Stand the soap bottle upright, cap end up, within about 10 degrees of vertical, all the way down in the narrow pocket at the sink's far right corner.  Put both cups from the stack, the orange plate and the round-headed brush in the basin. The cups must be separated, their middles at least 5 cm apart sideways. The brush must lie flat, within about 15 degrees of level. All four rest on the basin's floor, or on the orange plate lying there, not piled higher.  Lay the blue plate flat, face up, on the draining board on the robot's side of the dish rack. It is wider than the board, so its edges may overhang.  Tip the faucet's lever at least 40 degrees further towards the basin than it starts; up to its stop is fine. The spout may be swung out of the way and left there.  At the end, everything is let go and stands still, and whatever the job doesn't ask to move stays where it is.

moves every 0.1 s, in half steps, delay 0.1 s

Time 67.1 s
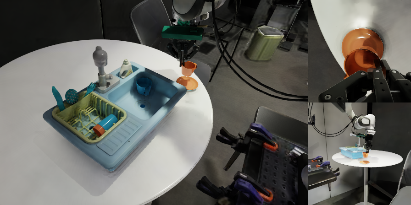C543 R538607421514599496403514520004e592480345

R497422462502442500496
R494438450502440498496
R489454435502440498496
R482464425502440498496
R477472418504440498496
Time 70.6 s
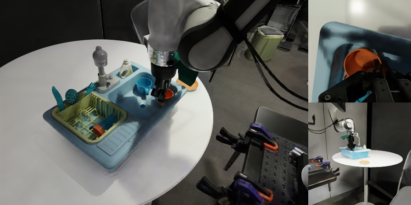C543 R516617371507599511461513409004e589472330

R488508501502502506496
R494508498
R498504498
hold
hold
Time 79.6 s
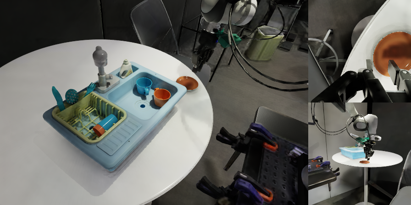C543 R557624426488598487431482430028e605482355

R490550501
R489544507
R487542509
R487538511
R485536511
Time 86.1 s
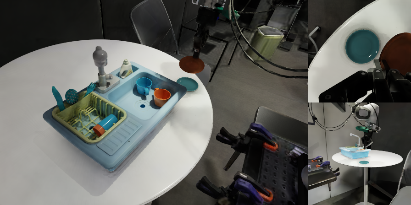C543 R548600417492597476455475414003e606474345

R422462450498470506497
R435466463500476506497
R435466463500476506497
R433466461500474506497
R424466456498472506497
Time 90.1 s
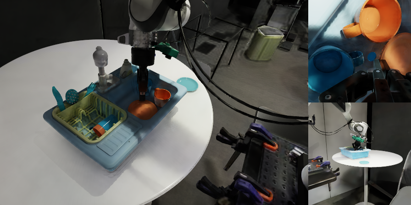C543 R499620372504594465507465407003e583489349

R491498507
R496500502
hold
hold
hold
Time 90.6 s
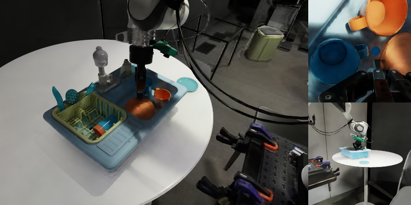C543 R497620373503594466508466406003e583489349

hold
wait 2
R500498498500500500515
R500498498500500500515
R500498498500500500514
R500498498500500500505
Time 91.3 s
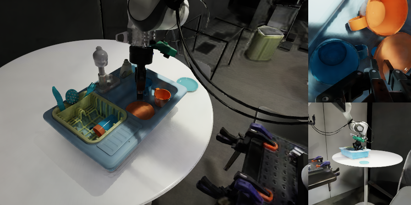C543 R497620373503594466508466406018e583489349

hold
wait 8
R500450504
R501404508
R511388515500504500500
R528390520500506498500
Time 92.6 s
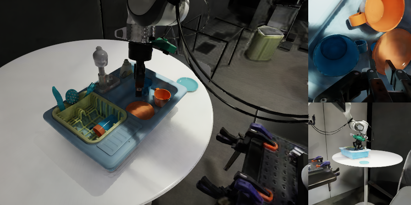C543 R496612375501594467508467406018e584487347

R553420534500512496500
R576452544502518494500
R577480538500518494500
R583494539499520492500
R584498541502522494500
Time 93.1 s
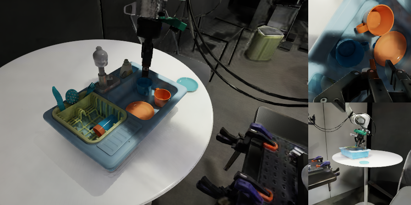C543 R503602384499595468500468405018e590480344

R586496549504526494500
R573496538504522496500
R573498540506524496500
R574502542506524496500
R578508550508528495500
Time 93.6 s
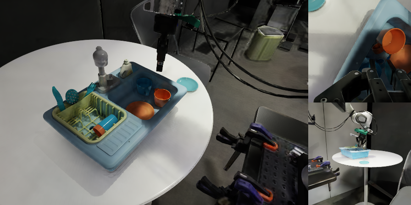C543 R515602394497596471488470405018e595478344

R567508539506524496500
R568514541506524498500
R568518541506524498500
R574524546506526496500
R563520535504524496500
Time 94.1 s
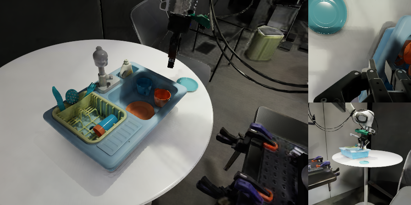C543 R527605404494597475475474407018e598477345

R563526537504524496500
R561534539504524498500
R566542543506526498500
R555540534504522498500
R555546536502522498500
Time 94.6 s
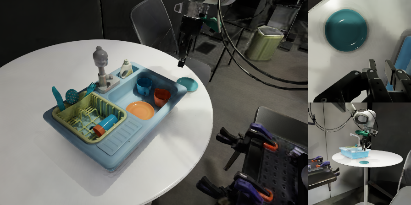C543 R538609413492598479463478410018e601477347

R553552540502522498500
R556558546504524498500
R549552538502520498500
R543550533502520498500
R536544527502518498500
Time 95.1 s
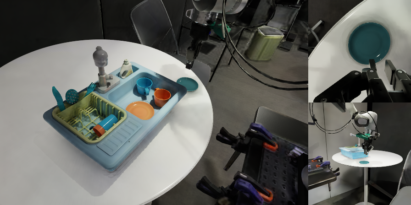C543 R548616421491598483454480414018e602479351

R530538524502516498500
R526534520500514498500
R521530516500512498500
R517528515500512498500
R515526513500510500500
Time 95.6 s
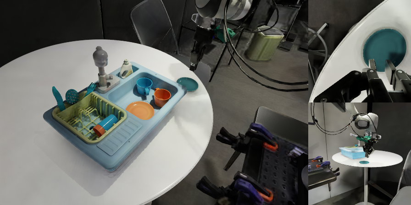C543 R553620425490598485448482416018e603481353

R513524513500510500500
R513524513498510500500
R513524513498510498500
R509522511498508498500
R505518508500506498500
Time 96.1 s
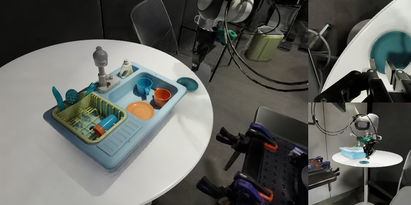C543 R555622427490598486445483418018e603482354

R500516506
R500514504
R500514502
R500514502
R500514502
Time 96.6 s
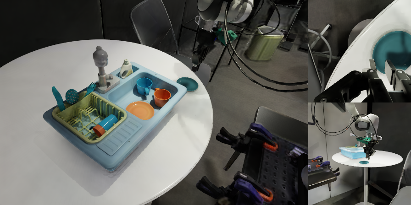C543 R555623428490599486444483419018e603483355

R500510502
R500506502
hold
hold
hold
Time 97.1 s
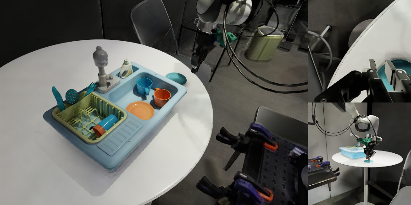C543 R556624428491599486443483419018e603484356

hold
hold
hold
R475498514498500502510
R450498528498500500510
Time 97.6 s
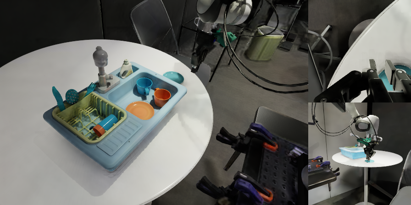C543 R555624428490599486444483419020e602485357

R442500533498500500508
R431502538
R427506540
R433506538
R454518524
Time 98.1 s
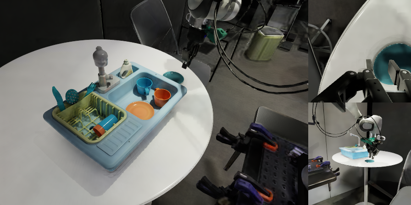C543 R543623436489599487443483419028e600489359

R473530510
R490540499
R496544494
R498534494
R496528496
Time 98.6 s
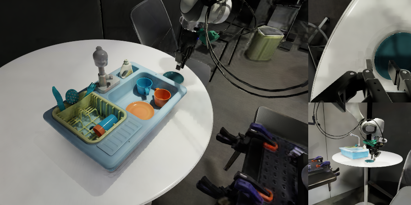C543 R540629436489598485443482420028e597494362

R494524498
R492522499
R492522499
R494524498
R494524500
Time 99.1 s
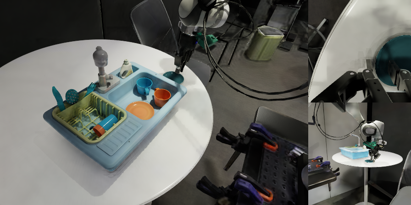C543 R540632436489598485443481420028e596497364

R494522500
R496516502
R496510502
R496506502
R496504502
